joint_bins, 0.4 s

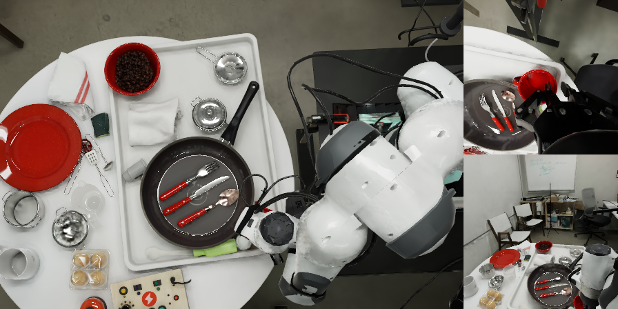R joints 33 38 4 -144 58 182 -35, 342 171 75, -2 1 -100, -23 97 1, 33. Camera 444 244 1497, -2 -22 -98, -100 8 0

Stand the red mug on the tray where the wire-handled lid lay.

123 132 132 130 127 131 127 96
